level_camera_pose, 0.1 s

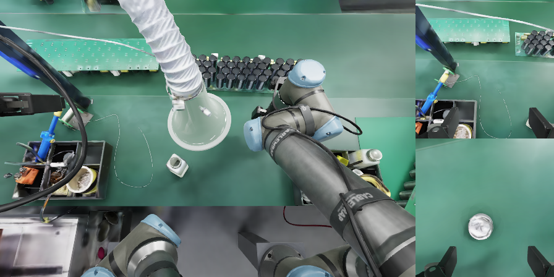R 234 722 301, -1 100 0, 98 1 -19, 88. L -317 349 189, -1 87 50, 100 -1 2, 88. Camera 790, 0 95 32, 100 0 0
R559681325499600500598501481088 L421587297499587550600499502088

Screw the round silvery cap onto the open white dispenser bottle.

R559681326499600500598501482088
